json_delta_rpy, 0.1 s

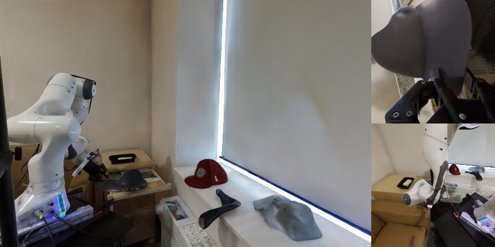R 423 188 -8, 34 -68 -64, -33 55 -76, 40. Camera -369 -801 521, 88 45 -12, 46 -89 2

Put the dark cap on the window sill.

{"arm": {"position": {"x": 1.4, "y": -2.0, "z": 0.1}, "grip": 0.44}}
